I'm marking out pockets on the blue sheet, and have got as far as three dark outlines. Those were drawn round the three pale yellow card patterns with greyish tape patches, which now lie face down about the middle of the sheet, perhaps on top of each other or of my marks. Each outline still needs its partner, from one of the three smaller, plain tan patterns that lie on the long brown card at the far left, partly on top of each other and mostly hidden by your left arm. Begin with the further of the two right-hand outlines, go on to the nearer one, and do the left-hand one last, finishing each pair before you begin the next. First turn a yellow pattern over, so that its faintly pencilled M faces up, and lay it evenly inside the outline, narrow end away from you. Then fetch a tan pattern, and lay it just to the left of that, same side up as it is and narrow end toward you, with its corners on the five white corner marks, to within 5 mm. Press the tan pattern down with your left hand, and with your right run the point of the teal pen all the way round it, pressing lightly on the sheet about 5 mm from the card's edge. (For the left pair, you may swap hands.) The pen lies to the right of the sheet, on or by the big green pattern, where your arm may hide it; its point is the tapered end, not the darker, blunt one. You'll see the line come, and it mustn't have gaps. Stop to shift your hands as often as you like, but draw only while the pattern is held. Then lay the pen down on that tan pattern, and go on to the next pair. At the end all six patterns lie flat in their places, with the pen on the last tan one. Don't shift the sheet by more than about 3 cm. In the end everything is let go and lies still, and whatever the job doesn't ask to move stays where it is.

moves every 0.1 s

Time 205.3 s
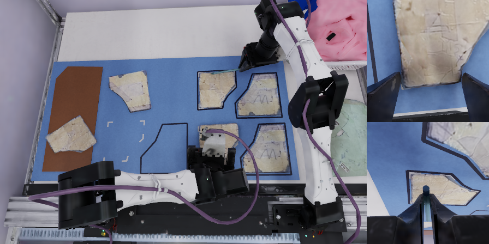C571 R539701364487599497518500402006 L506709285507571570600497493077

R500508497 L499510497499501504500
R501498498500500500500 L499510497499501504500
R501490499 L499510497499501504500
R501484500502500501500 L499509497499501504500
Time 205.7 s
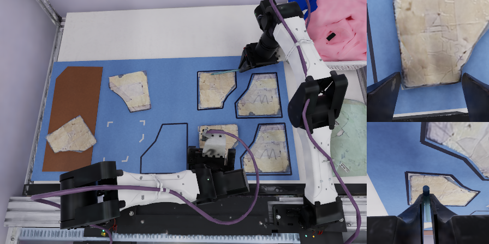C571 R539701364487599497518499402006 L506711284506572569600499493077

R500483500 L499506498
R500483502504500501500 L500502499
R499480502505500501500
R499478503506500501500 L502498500
R499475504507500501500 L502498500
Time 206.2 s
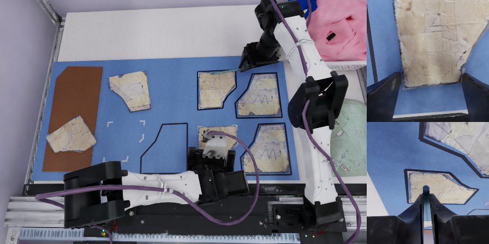C571 R539701363487599496518499402006 L505712284505572569600501492077

R500472504508500502500 L502498500
R500469505509500502500 L502499500
R500468505509500502500
R499470506509500502500
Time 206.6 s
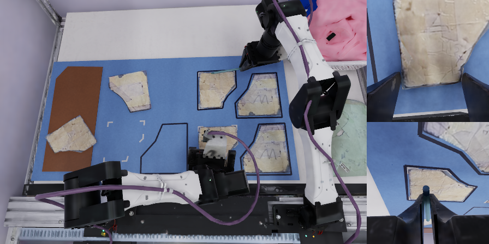C571 R539698363487599498518500402006 L506712284505572569600501492077

R499475505508500502500
R499478505507500501500
R499479505506500501500
R499478505507500501500
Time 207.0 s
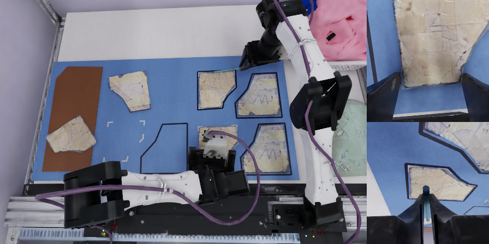C571 R539698363486599498518501402006 L506712284505572569600501492077

R499478506507500502500
R499480505506500501500
R499484503505500501500
R499493502
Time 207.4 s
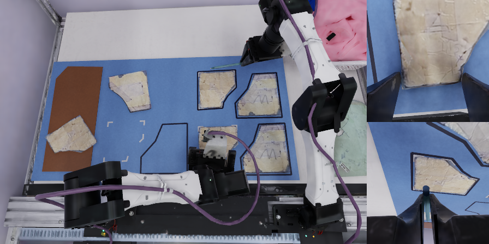C571 R539692364485599504518507402006 L506712284505572569600501492077

hold
R500505500
R500506499
R500506499
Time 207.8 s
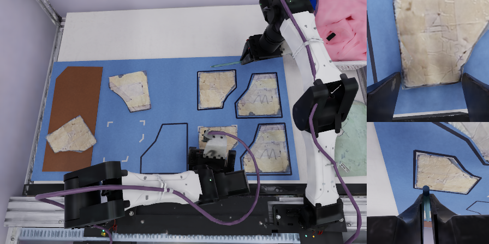C571 R539691365485599505518508402006 L506712284505572569600501492077

R500505499
R501504499
R501504499
R500504499
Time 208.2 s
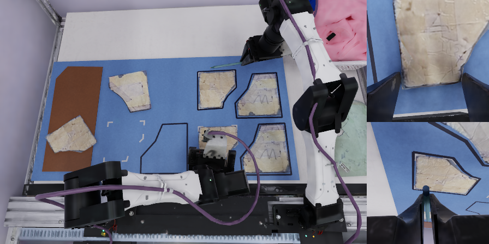C571 R539692364485599504518507402006 L506712284505572569600501492077

hold
hold
hold
R498500498502498501500 L500500500500500499514
R496499496505495501500
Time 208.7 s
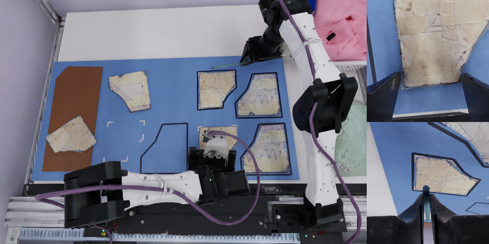C571 R539694363485599503518506402006 L506712284505572569600500492083

R492495492512490502500
R489483493520487504500 L499500500500500500494
R484474496527483506500 L498500500
R480470502531481508500 L498500500500500501504
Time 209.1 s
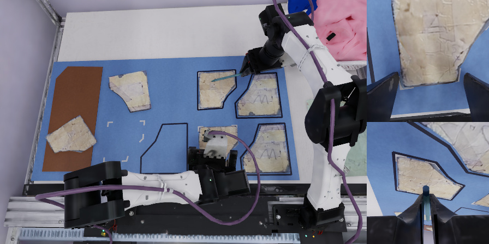C571 R538694356483598510528514405006 L506712284506572569600500492083

R479475505531480508500 L500492500500500498506
R479481504530480507500 L502484501500500495505
R479483502530479507500 L504474501501500492500
R478481501530479507500 L506463501501500488500
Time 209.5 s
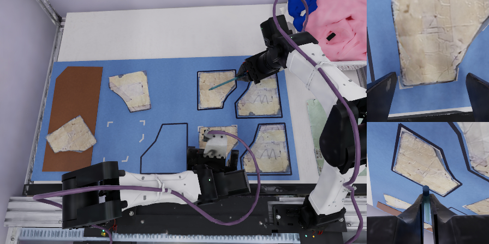C571 R534692351474593527542536417006 L507710284508572569600497492088

R478478502531479508500 L504465503500499491494
R477475503532479508500 L500472505499498495494
R477475502532479508500 L497486506497497500489
R477476500532478507500 L495495507495496503489
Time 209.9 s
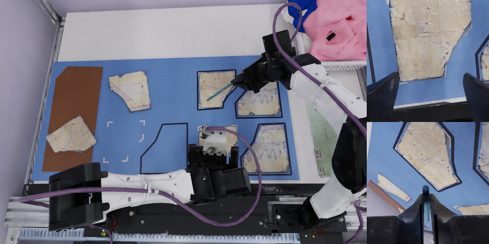C571 R529691346463584541553555435006 L509703284512571569599491492078

R477475499532478507500 L493501509494495504489
R477475499532478508500 L492508510494494504489
R476474498532478508500 L492514507495495505489
R476474498532478508500 L493517505495496504489
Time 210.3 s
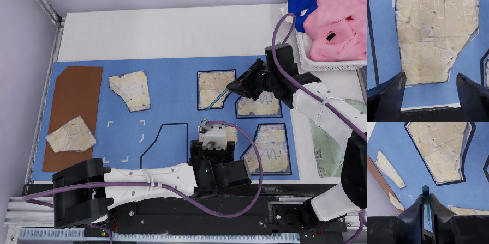C571 R525689341450572549560569459006 L508704286507574567600494495062

R476473496532478508500 L496514504496497502489
R476472495533478508500 L498511504497497501489
R476472494533478508500 L499507504498497500489
R476471493533478508500 L499506503499498500489
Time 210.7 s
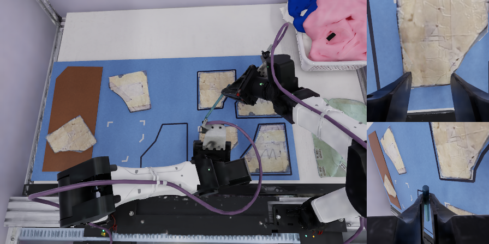C571 R521688336438558553561578486006 L507707286505576565600497496047

R476471493533478509500 L500503503499498499489
R477472492534478509500 L500502503499497499489
R477472490534478509500 L499502503499497499491
R477473489534477509500 L499502503499497499495
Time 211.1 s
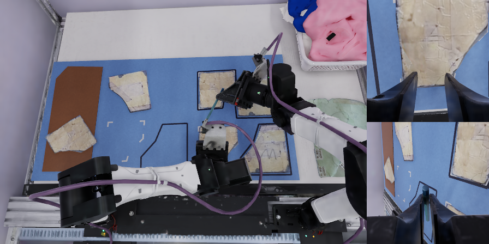C571 R516687331425542551556582515006 L507707287505576565600496496033

R477474488534477509500 L499502503
R478477487534477508500 L499502503
R479485486532478507500
R481491486528480506500
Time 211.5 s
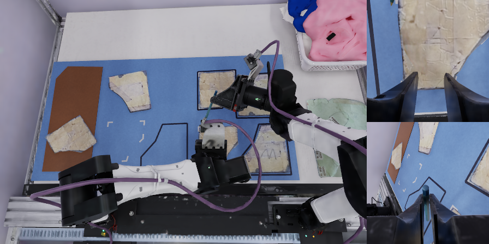C571 R512683327414525544545578544006 L507708287504576565600496499032

R484494488524483506500
R487496491520487505500
R490497494517490504500
R491500495514492504500
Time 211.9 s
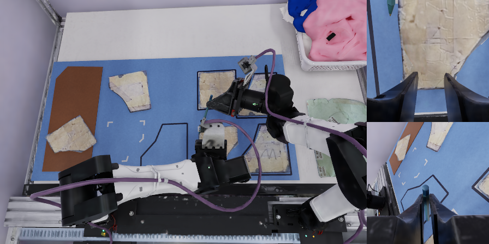C571 R509684324409516537537572559006 L507708287504576565600496499032

R492502496513492503500
R493505496512493503500
R494504496511493502500
R495501497509495502500
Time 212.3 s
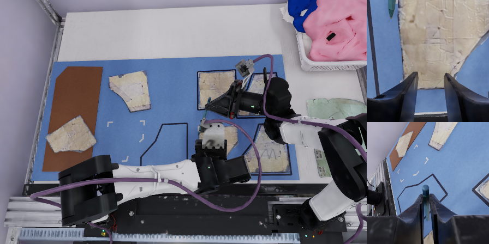C571 R508686323407513534533569565006 L507708287504576565600496499032

R496499498507496502500
R496498499506497502500
R497500499505497501500
R497501499504498501500
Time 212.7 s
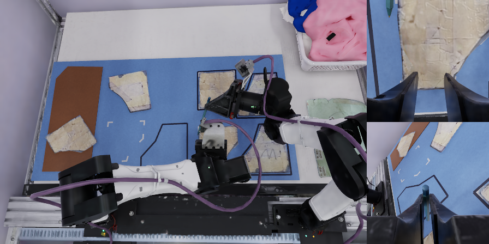C571 R507685323406511533531567567006 L507708287504576565600496499032

R497502499504498501500
R497501499503498501500
R498500499503499500500
hold
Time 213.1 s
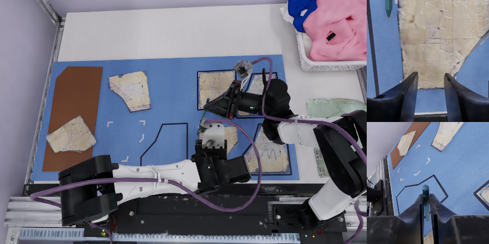C571 R507686323406510531530566569006 L507708287504576565600496499032

hold
hold
hold
hold
R498508490496497500490 L498507499500501503500
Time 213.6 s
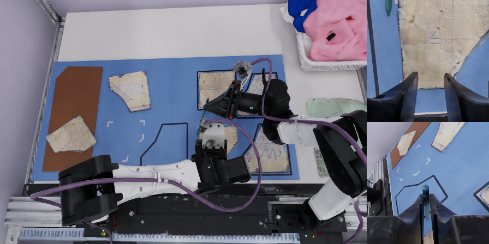C571 R507686323405510531530565570006 L507708287504576565600496499032

R496518479492494500494 L497514499499500505500
R496517480492494500494 L496518499499500506500
R497513486493496500494 L495517499499500506500
R498505495496498501494 L496511498499501504500
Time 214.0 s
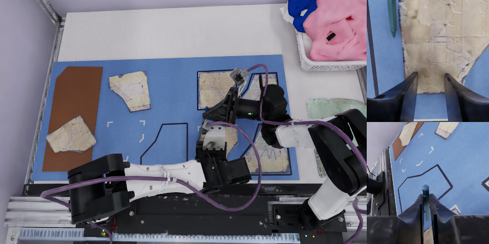C571 R506690318404512526527567569006 L505712287500577564600501499032

L496507497498501503500
L494510495497501504500
R499502499497499500495 L492513493496501505500
R500503499497500500495 L490515491495501505500
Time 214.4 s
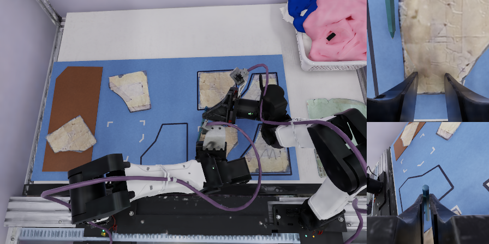C571 R506690318404511526526568569006 L505712287500577564600501499032

L489517490494501506500
R498508499 L489518490494501506500
R496513498499499500495 L489517490494501506500
R495515504503499497495 L489517490494501506500
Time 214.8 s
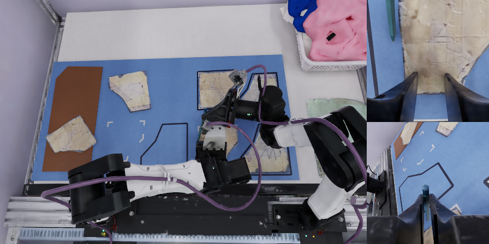C571 R505693317404512525526570567006 L505712287500577564600501499032

R496513510507500495495 L489517490494501506500
R496496517515500493495 L489517490494501506500
R496487522521500491495 L489517490494501506500
R497486527523502489495 L489517490494501506500
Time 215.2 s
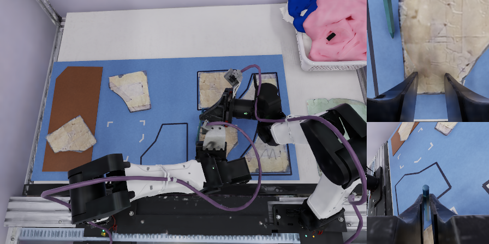C571 R503693318403513522525565572006 L505712287500577564600501499032

R499486530523505488495 L489517490494501506500
R499488530521506488495 L489517490494501506500
R499489528519506487495 L489517490494501506500
R499489528516506487495 L489517490494501506500
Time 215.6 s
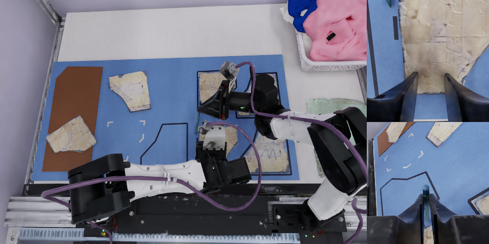C571 R502690324405517525530551581006 L505712287500577564600501499032

R500489529515507486495 L489517490494501506500
R501489531513510486495 L489517490494501506500
R501489532511511485495 L489517490494501506500
R514500519506514482495 L489517490494501506500
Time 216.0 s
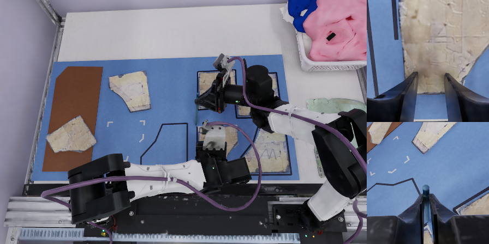C571 R500689330408525531539541583006 L505712287500577564600501499032

R526511508501517479495 L489517490494501506500
R528513502500515482495 L489517490494501506500
R532517496497517481495 L489517490494501506500
R535521492494518479495 L489517490494501506500
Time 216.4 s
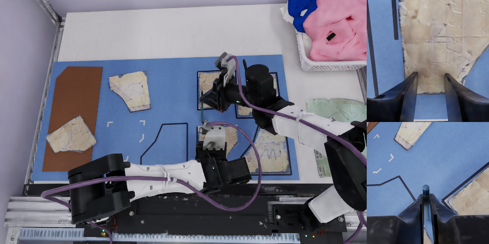C571 R504689331416535542553535577006 L505712287500577564600501499032

R536514496494522480495 L489517490494501506500
R538508502493524481495 L489517490494501506500
R540505508494523483495 L489517490494501506500
R543501512495522485495 L489517490494501506500
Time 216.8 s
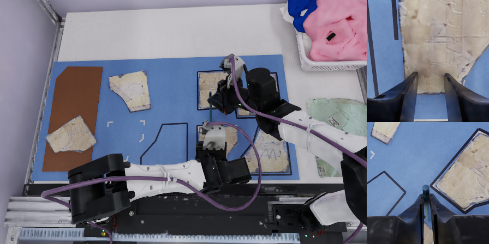C571 R511689330430547553570531565006 L505712287500577564600501499032

R544506507497517485495 L488517490494501506500
R545510501499512485495 L489517490494501506500
R539505497503504488495 L489517490494501506500
R532500493507497491494 L489517490494501506500
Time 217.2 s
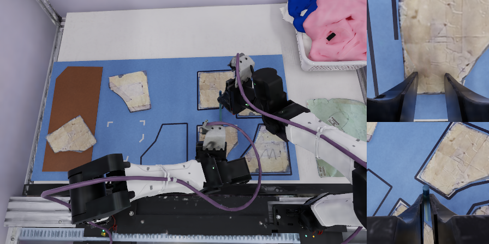C571 R519690331438552559577526558006 L505712287500577564600501499032

R527496491511491493494 L489517490494501506500
R524492491514487495494 L489517490494501506500
R524490489516484498494 L489517490494501506500
R524487488518482499494 L489517490494501506500
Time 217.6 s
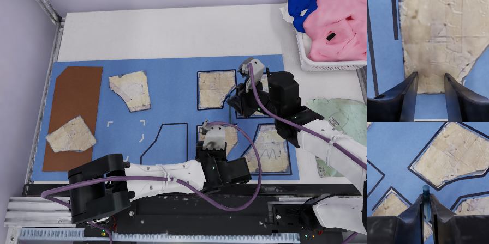C571 R526688328433547557571519568006 L505712287500577564600501499032

R527486488518483500494 L489517490494501506500
R528486489518484501494 L489517490494501506500
R519490482514487501494 L489517490494501506500
R509494474510489501494 L489517490494501506500
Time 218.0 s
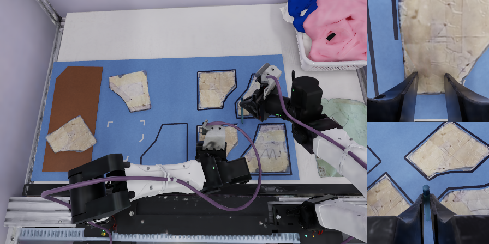C571 R534687324426539554563513577006 L505712287500577564600501499032

R495500464505489501494 L489517490494501506500
R489505460501489500494 L489517490494501506500
R491509460497491499495 L489517490494501506500
R495513460494494498495 L489517490494501506500
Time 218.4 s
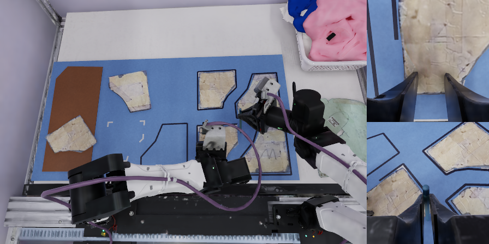C571 R532687315421536549556511582006 L505712287500577564600501499032

R503515466492499497495 L489517490494501506500
R508517470491502496495 L488517490494501506500
R508517473490504495495 L489517490494501506500
R509517475490505495495 L489517490494501506500
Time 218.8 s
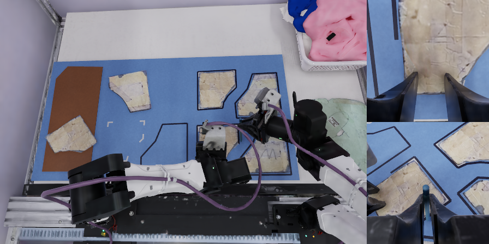C571 R532687308420537547554512583006 L505712287500577564600501499032

R504514479491505495495 L489517490494501506500
R500512484492505496495 L489517490494501506500
R499496491496502498495 L491513492496501505500
R502484496499501499495 L493510494497501504500
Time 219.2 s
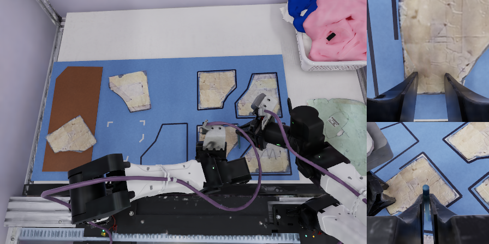C571 R530687303420539546554514583006 L505712287500577564600501499032

R504474499502500500495 L495508496498501503500
R503472503503500501495 L495508496498501503500
R509459500504500501495 L500493499500501498500
R517451495 L505477501502500493500
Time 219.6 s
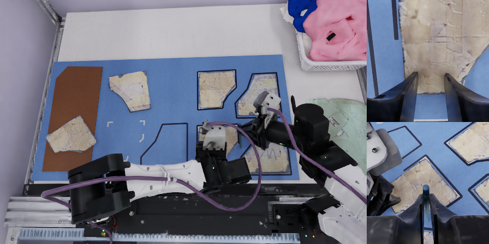C571 R531681303420538546555514583006 L505712287500577564600501499032

R515458494 L505478501502500493500
R510471494 L505479501502500494500
R504493493499497498495 L504483501502500495500
R503503494497498497495 L503487500501500496500
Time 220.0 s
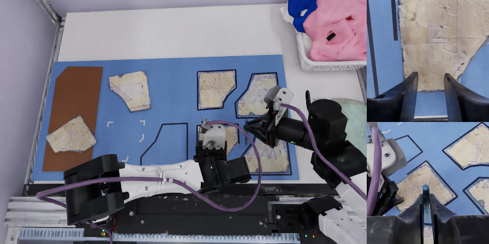C571 R533673302420537547554514583006 L506710287502577564600498499032

R503499498 L502488500501501497500
R503495500 L502488500501501497500
R502493501 L502489500501500497500
R501492502 L501492500
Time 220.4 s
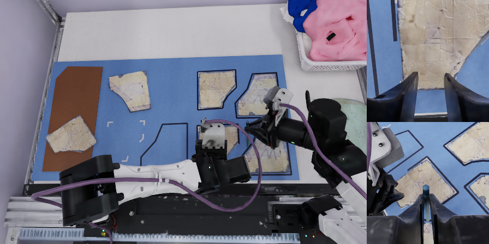C571 R534673301420539546554514583006 L507708287504576565600495499032

R501495501 L500497500
R500497500
hold
R500498500
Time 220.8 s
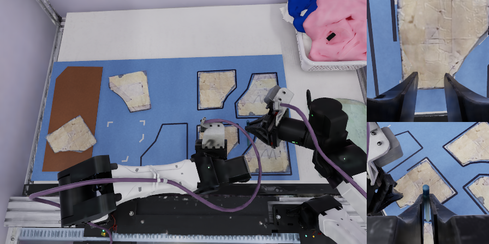C571 R534672301420538546554513583006 L507707287505576565600495499032

R500498500
hold
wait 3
L501493500501500498500
L502487500501500496500
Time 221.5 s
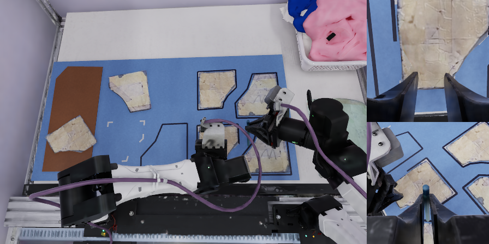C571 R534672301420538546554513583006 L507707287505576565600495499032

L502487501501500496500
L502489501501500497500
L501494500
L500498500
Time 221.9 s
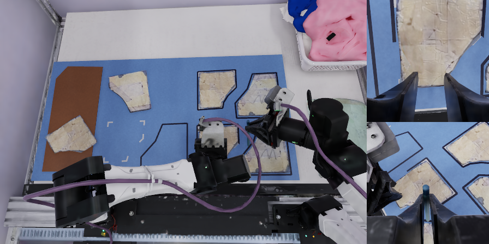C571 R534672301420538546554513583006 L508705287507575565600492499032

hold
L500498501
R491488494507499501495 L491492509501504498520
R483477488513499501495 L482486518501507497520
R484477489513500501495 L482487518501507497514
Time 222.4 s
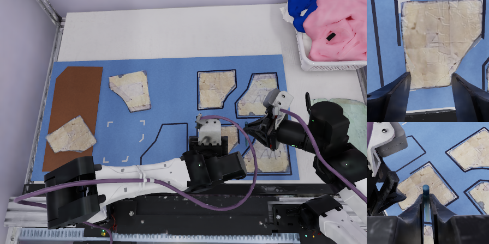C571 R531668298418534545550507586006 L504701290509574566599490497052

R483484491514501500495 L482488526499508497500
R486496497511505499495 L486493528497511497500
R482502496512506497495 L482498532495513498500
R478507493513505497495 L485497537492513498500
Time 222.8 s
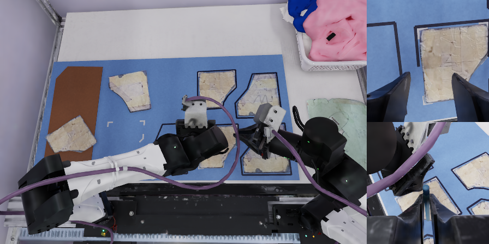C571 R523663293415527545546495589006 L497697301514575564599487493052

R479508495514507496495 L494496538489513498500
R484510501514509496495 L502498534487513499500
R479511502517509495495 L516503526483509500500
R474514502520509494495 L523515515478506504500
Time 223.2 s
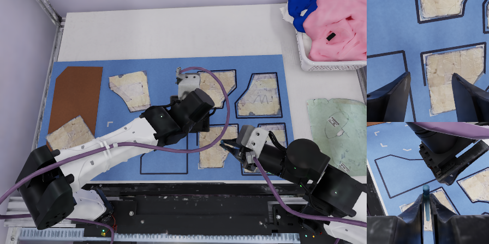C571 R514662287414522547543482588006 L497692314519580557598483490052

R480513505517509495495 L519522502480504505500
R477516505518508493495 L517528492478499506500
R477516508520509493495 L516528486478495507500
R480510506519508496495 L517523489481493505500
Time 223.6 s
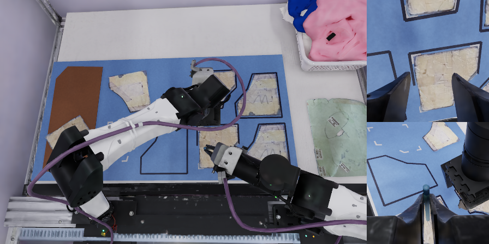C571 R504668284416522549541466585006 L504695315514589543599487493052

R476515503519506495495 L521528485481491505500
R477516506520506494495 L519532478479488506500
R478515508519506495495 L521528478481489505500
R478520505518504494495 L521530475482490505500
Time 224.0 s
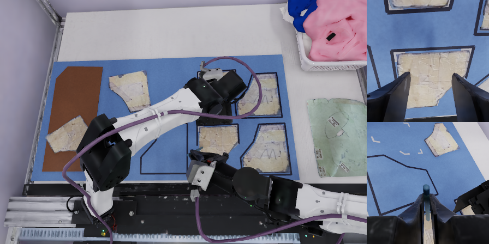C571 R495675283417521551536450579006 L510700313507595532600491504052

R482516507516504496495 L514529474484491505500
R484515507515504497495 L512527476486491504500
R488513507512504497495 L510525480488493503500
R492509506510503499495 L507520484491495503500
